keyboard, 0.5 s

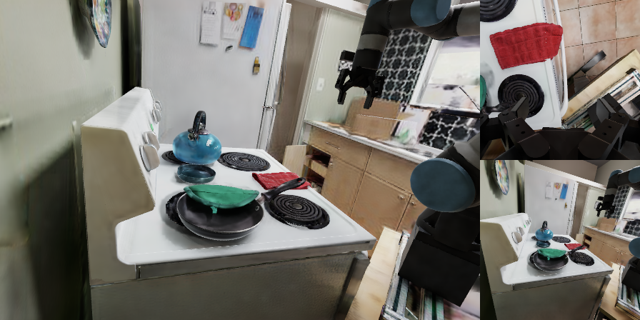R 367 17 762, -1 100 -2, 99 2 15, 85. Camera 323, 5 31 95, 99 -14 0

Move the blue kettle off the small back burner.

> a64 f11 w20 e2 x34
